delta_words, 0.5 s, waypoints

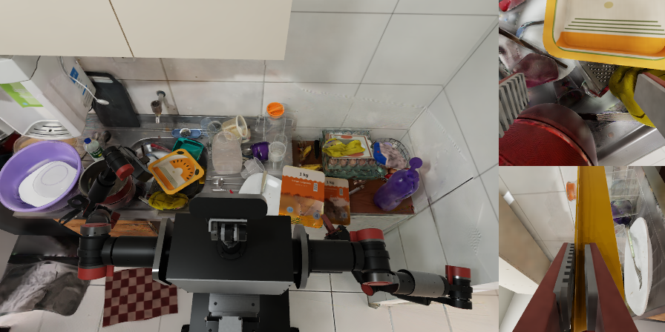R 299 1090 365, -49 -17 85, -13 98 12, 6. L -434 1071 566, 2 96 29, 71 19 -67, 70. Camera 1321, 1 88 48, 100 -1 0

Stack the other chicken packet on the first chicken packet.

R right 130 down 103 away 56 tipnear 5 ccw 1 tipright 6 close 6 L right 0
